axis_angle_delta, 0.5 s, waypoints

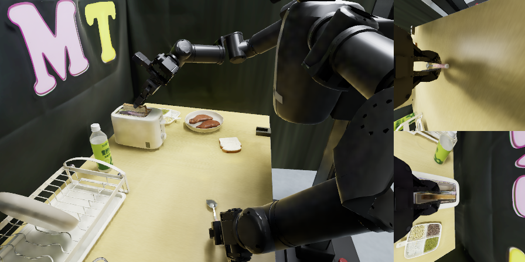R 675 -102 191, 64 -1 -77, -1 -100 0, 21. L 211 344 17, 20 -53 -82, 93 35 0, 13. Camera 171 805 662, 20 -83 -52, -97 -23 0

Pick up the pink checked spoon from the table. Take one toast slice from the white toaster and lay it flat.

right position: 0.0 -0.1 0.0; rotation: 0.06 0.47 0.88 0.1; gripper: 1.5
left rotation: -0.46 0.74 0.49 0.1; gripper: 0.0
